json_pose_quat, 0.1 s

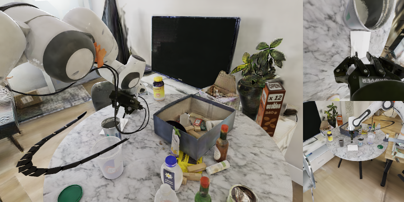R 642 260 82, -18 37 -91, -42 81 41, 40. Camera 154 -421 604, 65 59 -49, 64 -77 -8
{"arm": {"position": [0.642, 0.260, 0.082], "rotation": [0.046, 0.231, -0.950, -0.204], "gripper": 0.040}}

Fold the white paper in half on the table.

{"arm": {"position": [0.635, 0.251, 0.132], "rotation": [0.035, 0.230, -0.963, -0.135], "gripper": 0.039}}
